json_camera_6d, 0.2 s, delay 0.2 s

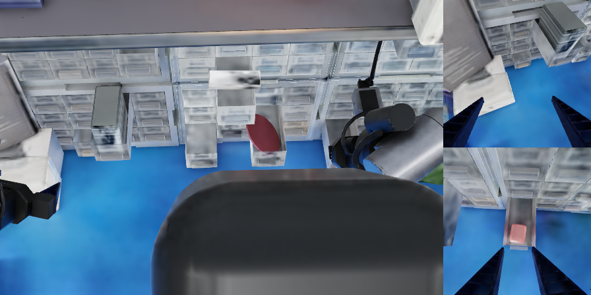R 239 10 991, -7 -5 100, 99 -10 7, 44. L -316 52 880, 19 -31 93, 97 18 -14, 103. Camera 944, 0 -55 -83
{"right": {"position": [0.239, 0.010, 0.991], "rotation": [-0.094, -0.994, -0.055, 0.993, -0.097, 0.068], "gripper": 0.044}, "left": {"position": [-0.316, 0.052, 0.880], "rotation": [0.125, -0.934, -0.335, 0.973, 0.181, -0.142], "gripper": 0.103}}

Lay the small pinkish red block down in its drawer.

{"right": {"position": [0.239, 0.003, 1.012], "rotation": [-0.078, -0.996, -0.050, 0.995, -0.081, 0.057], "gripper": 0.045}, "left": {"position": [-0.316, 0.052, 0.880], "rotation": [0.125, -0.934, -0.335, 0.973, 0.181, -0.142], "gripper": 0.103}}
